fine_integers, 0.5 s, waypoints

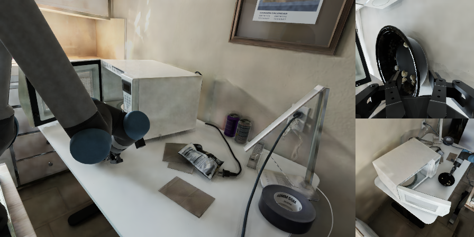R 396 99 56, 8 73 -68, -8 -68 -73, 47. Camera 51 -521 490, 71 59 -38, 67 -73 11
39571,9945,5622,-23174,1318,-502,4677

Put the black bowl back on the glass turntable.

39717,10187,5563,-23190,1299,-537,4
